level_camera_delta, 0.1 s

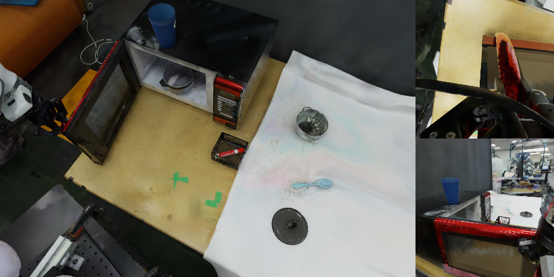R -450 745 410, 32 95 -5, 18 -1 98, 23. Camera 955, 0 89 45, 100 0 0

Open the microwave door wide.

R487501504499497503483
